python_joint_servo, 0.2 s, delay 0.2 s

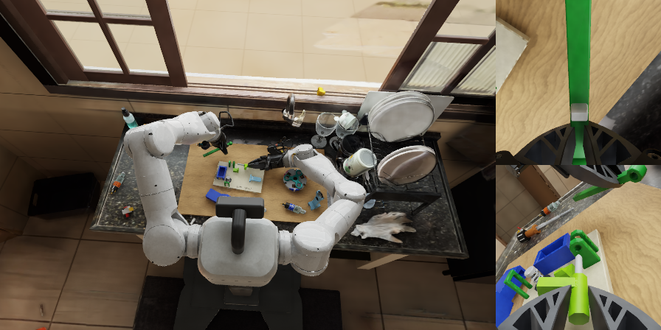R joints -30 -49 -1 -65 80 12 61, 433 -18 53, -7 96 -26, 80 -10 -59, 14. L joints 146 75 -113 -87 70 -21 18, 520 109 78, 25 -22 -94, 85 52 11, 12. Camera -178 -25 1209, 47 2 -88, 6 -100 1
right.servo_j([-0.516, -0.855, -0.016, -1.139, 1.402, 0.214, 1.066])
right.gripper.move(0.014)
left.servo_j([2.542, 1.317, -1.964, -1.522, 1.227, -0.375, 0.310])
left.gripper.move(0.012)

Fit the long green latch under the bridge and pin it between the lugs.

right.gripper.move(0.000)
left.servo_j([2.473, 1.272, -2.015, -1.707, 0.981, -0.384, 0.004])
left.gripper.move(0.000)
